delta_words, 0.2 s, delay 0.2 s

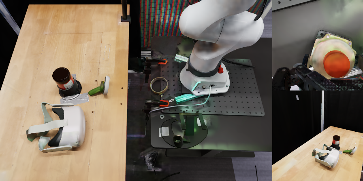R 359 806 747, -4 98 -19, -96 1 29, 87. Camera 860, 0 89 45, 100 0 0

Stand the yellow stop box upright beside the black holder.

R down 11 away 3 cw 1 close 40
